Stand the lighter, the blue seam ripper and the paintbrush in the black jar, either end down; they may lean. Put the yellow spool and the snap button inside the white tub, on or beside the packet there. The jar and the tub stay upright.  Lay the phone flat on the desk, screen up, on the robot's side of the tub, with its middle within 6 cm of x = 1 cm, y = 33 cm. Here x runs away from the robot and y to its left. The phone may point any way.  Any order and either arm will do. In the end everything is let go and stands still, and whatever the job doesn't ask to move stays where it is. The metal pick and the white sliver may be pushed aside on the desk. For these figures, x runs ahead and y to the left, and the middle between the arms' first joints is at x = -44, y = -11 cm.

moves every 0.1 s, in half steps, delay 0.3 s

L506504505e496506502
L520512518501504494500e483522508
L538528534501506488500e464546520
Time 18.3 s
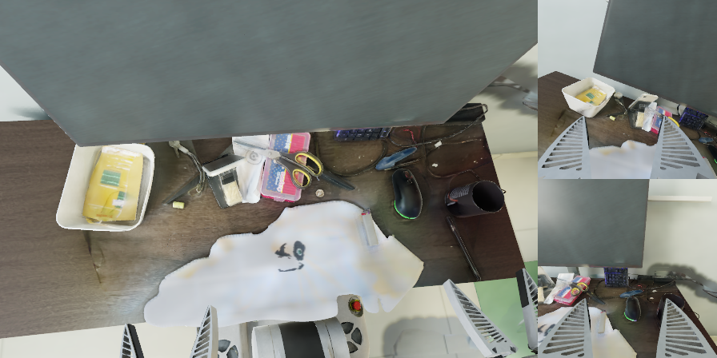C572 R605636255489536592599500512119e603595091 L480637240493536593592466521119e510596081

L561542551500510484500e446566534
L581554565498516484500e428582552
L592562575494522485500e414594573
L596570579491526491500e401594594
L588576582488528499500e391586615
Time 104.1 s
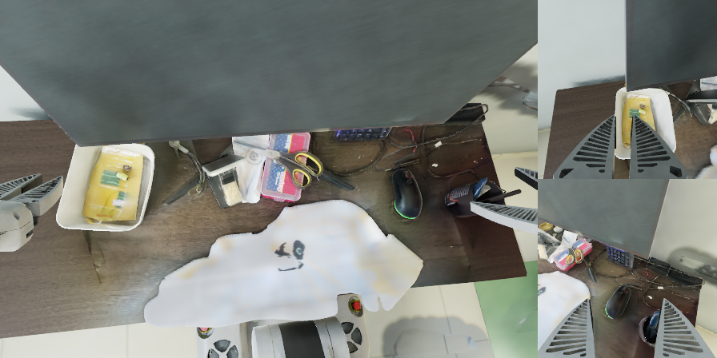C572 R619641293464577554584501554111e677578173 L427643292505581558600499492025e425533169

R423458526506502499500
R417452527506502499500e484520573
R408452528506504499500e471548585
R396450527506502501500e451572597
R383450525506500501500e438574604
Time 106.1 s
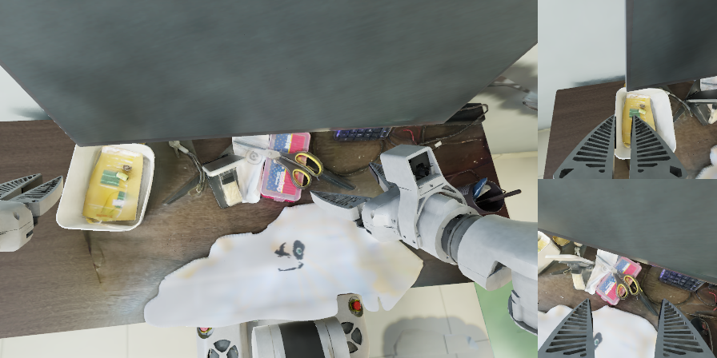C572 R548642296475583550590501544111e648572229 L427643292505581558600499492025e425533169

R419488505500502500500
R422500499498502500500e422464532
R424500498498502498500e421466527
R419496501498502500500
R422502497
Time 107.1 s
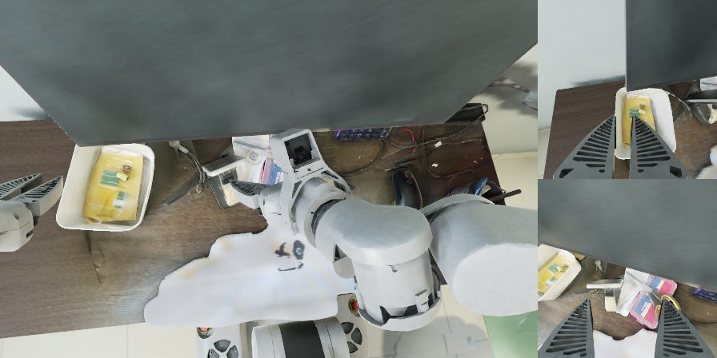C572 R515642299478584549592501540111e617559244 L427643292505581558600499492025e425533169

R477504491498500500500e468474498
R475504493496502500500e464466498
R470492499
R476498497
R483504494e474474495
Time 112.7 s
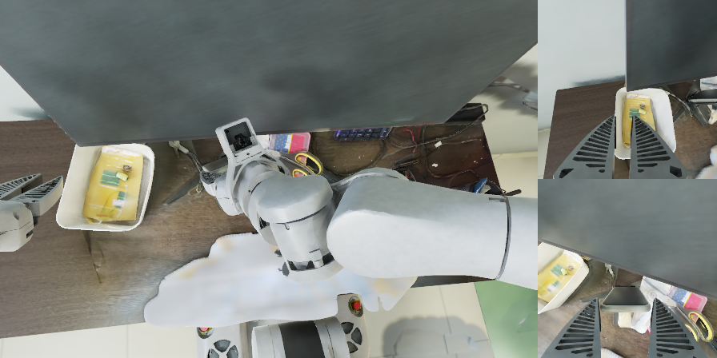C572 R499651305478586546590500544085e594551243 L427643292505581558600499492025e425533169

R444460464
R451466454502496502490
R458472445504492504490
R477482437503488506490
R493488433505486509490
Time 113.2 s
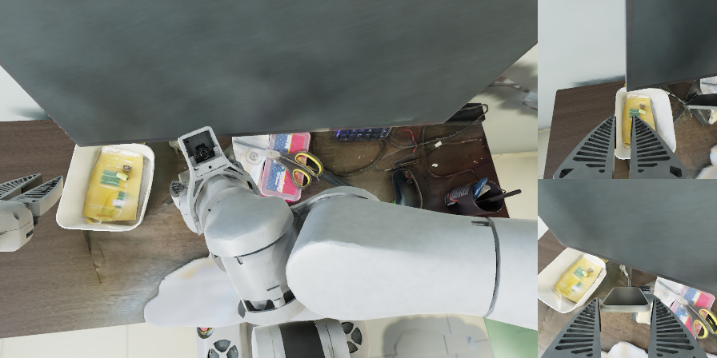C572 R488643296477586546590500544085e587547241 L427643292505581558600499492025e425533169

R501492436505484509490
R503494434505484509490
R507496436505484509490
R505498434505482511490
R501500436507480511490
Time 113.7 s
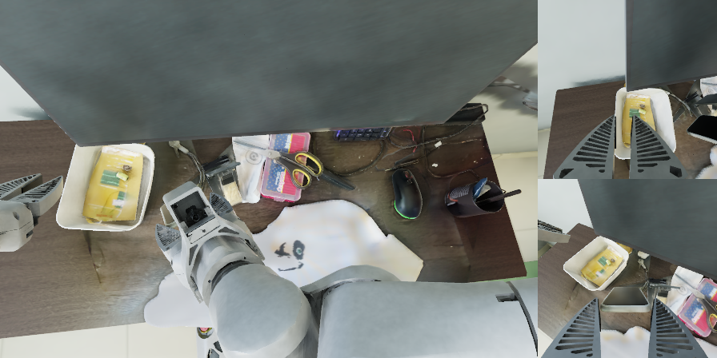C572 R484641278467583545583503555085e592543241 L427643292505581558600499492025e425533169

R495502435507480511490e520478498
R485508436507476511490e510484497
R472506441509472513490
R462516445508470515490
R453526453508468515490
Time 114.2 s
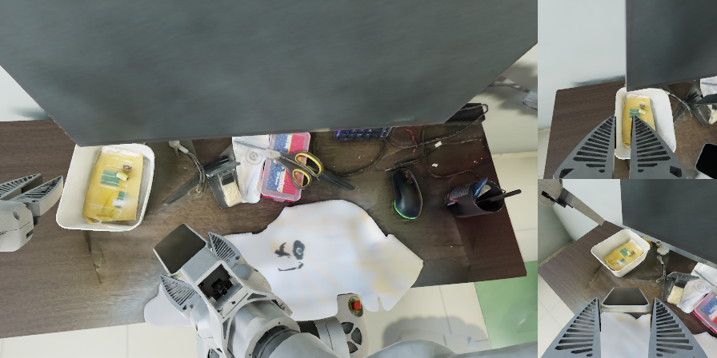C572 R485643263455579542573506568085e600540242 L427643292505581558600499492025e425533169

R446530464507468513490
R438530475507470513490
R435530489509472513490e489556505
R434532493507472513490e490564503
R440540495505474511490
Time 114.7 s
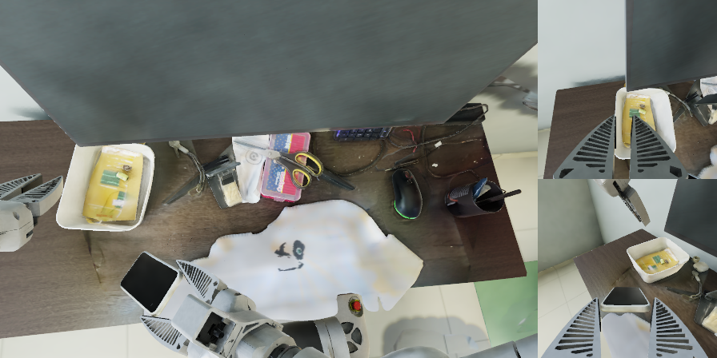C572 R475649250435569532550506587085e600544243 L427643292505581558600499492025e425533169

R440538497507474511490
R436534495507474513490
R434530497505474513490
R437530505505480509490
R442528514503486508490e474568483
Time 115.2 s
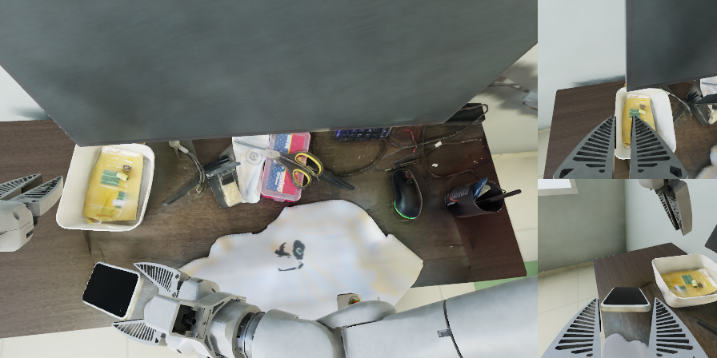C572 R457658248421559517523503597085e596559243 L427643292505581558600499492025e425533169

R450526517501492506490e476566481
R457526523
R457524521
R457522523
R474530513
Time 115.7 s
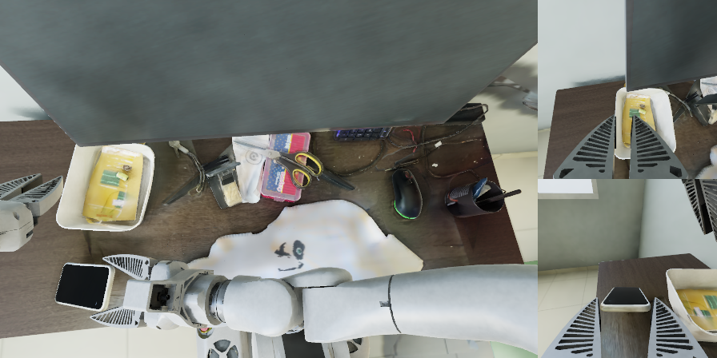C572 R444666252416554507509500600085e589574240 L427643292505581558600499492025e425533169

R493538505e498558478
R508546499e512558481
R522556500
R520552498
R516540498
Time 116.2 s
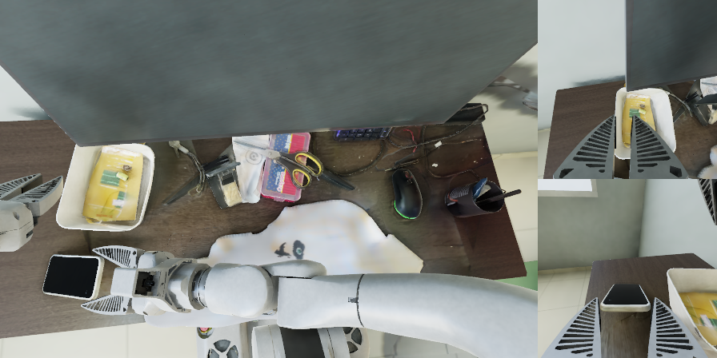C572 R438674256415553507508500600085e584586234 L427643292505581558600499492025e425533169

R512530497
R506516499
R504512500e509524489
R506514501e509526489
R510518503
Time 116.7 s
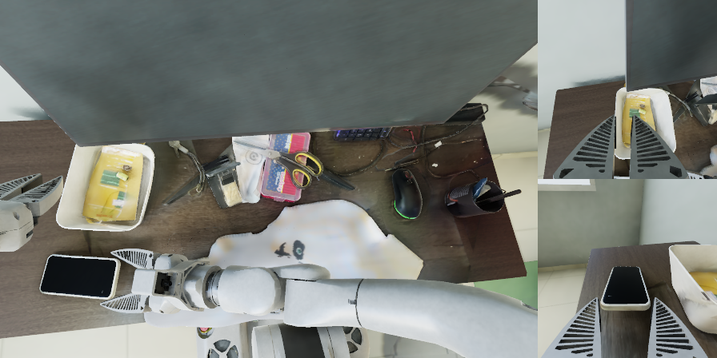C572 R442684255416553507509501600085e586594231 L427643292505581558600499492025e425533169

R506512503
R502508502
R502506502
R504508500
R504508500
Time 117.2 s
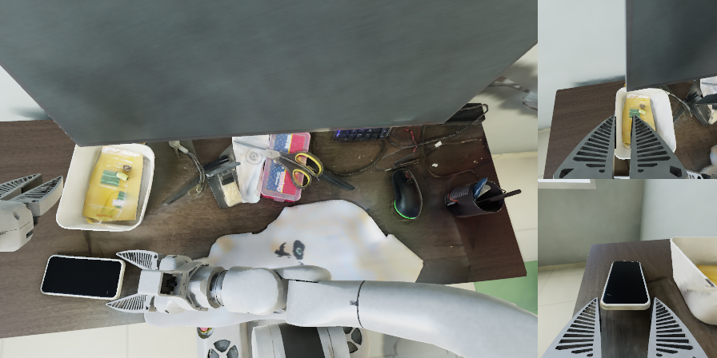C572 R444688255416553507508501600084e587598229 L427643292505581558600499492025e425533169

R502504500
hold
Re505510494
Re505510494
hold
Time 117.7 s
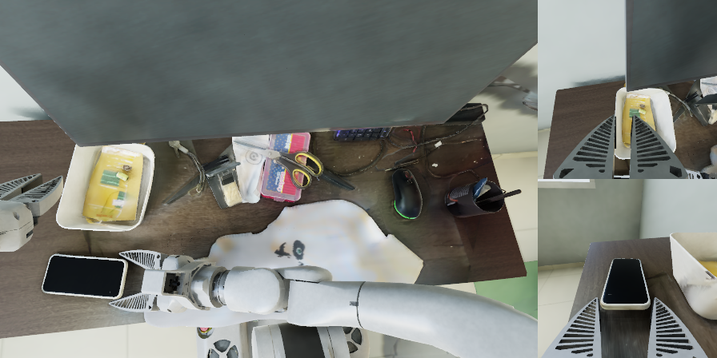C572 R445690255416553507509501600084e587599229 L427643292505581558600499492025e425533169

hold
hold
R500500500500500500519
R500500500500500500519
R500500500500500500518
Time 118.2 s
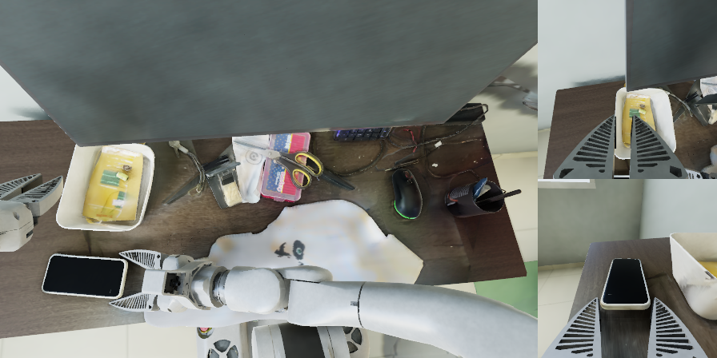C572 R445690255415553507509501600084e588600228 L427643292505581558600499492025e425533169

R498498500500500500505
hold
hold
hold
R512472499
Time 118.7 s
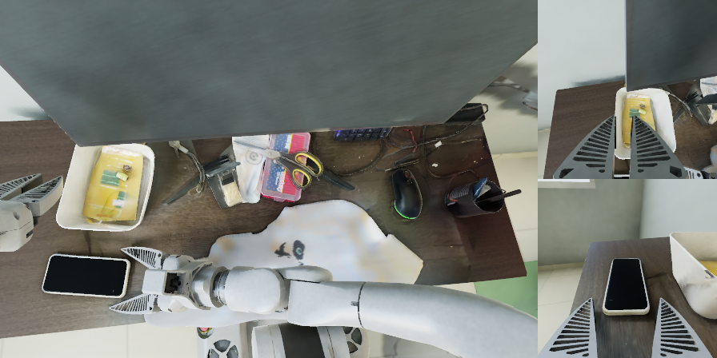C572 R445690255416553507509501600101e588600228 L427643292505581558600499492025e425533169

R526446497
R533430510
R535428514
R535428514
R533428512
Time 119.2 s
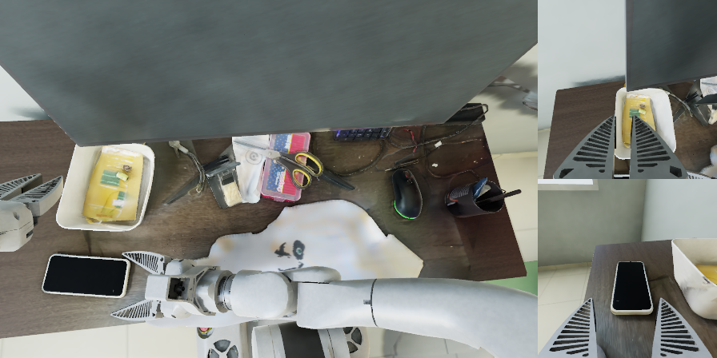C572 R447686253415553506507501600101e592596232 L427643292505581558600499492025e425533169

R519454512e533476512
R507480513e516500502
R507502509
R502502502
hold
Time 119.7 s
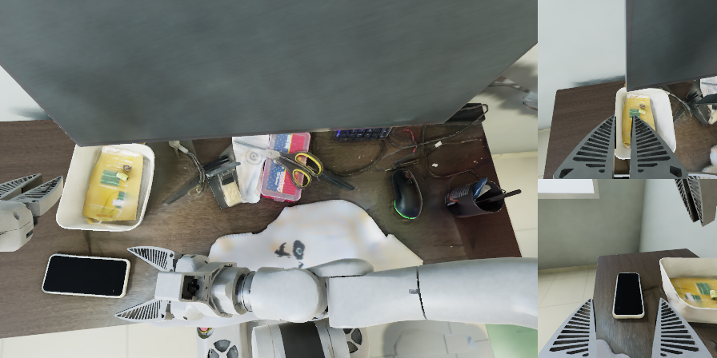C572 R454670254415553506508501600101e602584239 L427643292505581558600499492025e425533169

hold
hold
hold
hold
hold
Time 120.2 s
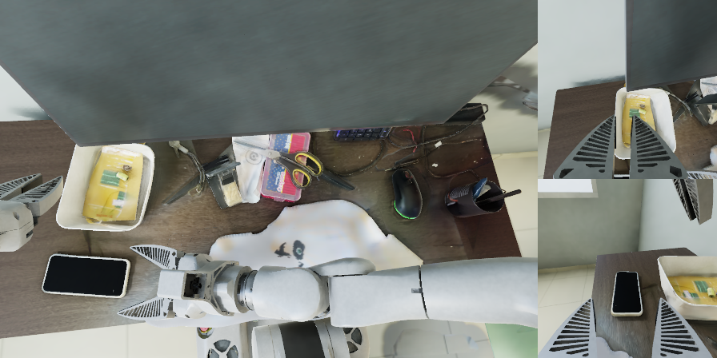C572 R455670254415553507508501600101e603584239 L427643292505581558600499492025e425533169

hold
hold
hold
hold
hold
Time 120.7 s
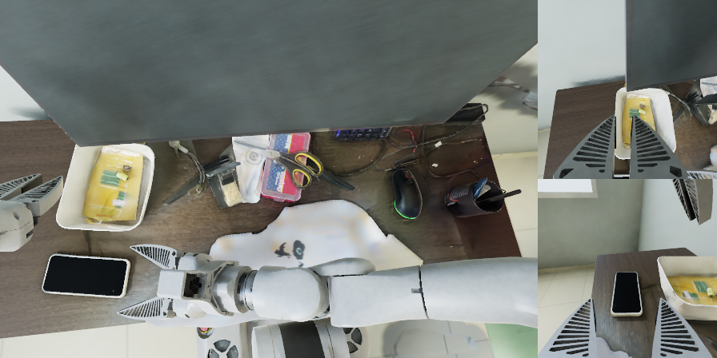C572 R455670255415553507509501600101e603584239 L427643292505581558600499492026e425533169

hold
hold
hold
hold
hold
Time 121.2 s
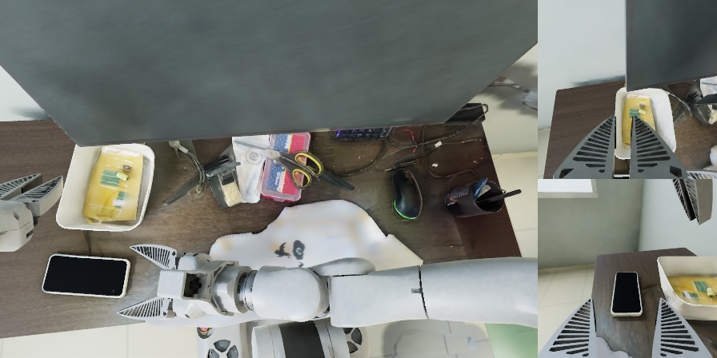C572 R455670255415553507509501600101e603584239 L427643292505581558600499492026e425533169

done
